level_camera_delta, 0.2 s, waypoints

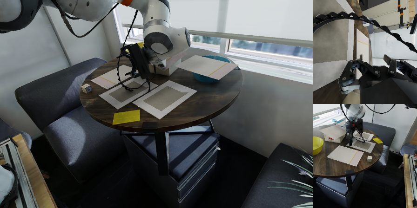R -199 314 742, -86 39 34, -30 -91 28, 81. Camera 382, -7 60 80, 99 11 0

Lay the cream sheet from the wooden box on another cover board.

R502460484501499500500
